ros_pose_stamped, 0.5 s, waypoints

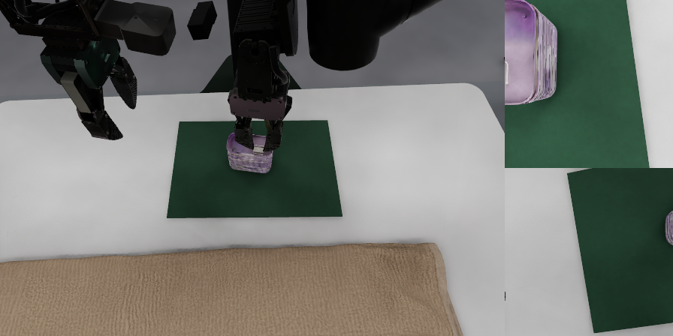R 402 -228 151, 1 0 -100, 98 -19 1, 59. L 422 -3 87, 2 0 -100, 19 98 0, 19. Camera 715 -23 559, -47 1 -88, 4 100 -1
right_pose: {position: {x: 0.4017, y: -0.2276, z: 0.1508}, orientation: {x: 0.773, y: 0.635, z: 0.004, w: 0.003}}
right_gripper: {position: 0.0588}
left_pose: {position: {x: 0.4218, y: -0.0027, z: 0.0871}, orientation: {x: 0.095, y: 0.995, z: 0.001, w: 0.010}}
left_gripper: {position: 0.0192}

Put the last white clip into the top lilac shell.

right_pose: {position: {x: 0.4015, y: -0.2274, z: 0.1509}, orientation: {x: 0.772, y: 0.636, z: 0.004, w: 0.002}}
right_gripper: {position: 0.0595}
left_pose: {position: {x: 0.4218, y: -0.0027, z: 0.0871}, orientation: {x: 0.096, y: 0.995, z: 0.001, w: 0.010}}
left_gripper: {position: 0.0342}
